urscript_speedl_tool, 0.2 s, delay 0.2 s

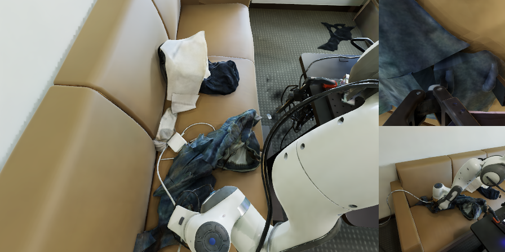R 2 751 -39, -11 99 1, 30 5 -95, 59. Camera 789, -1 89 45, 100 1 0

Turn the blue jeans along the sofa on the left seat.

speedl(in_tool([-0.001, 0.001, -0.003, 0.00, 0.00, -0.01]), a=5)
rq_move(200)
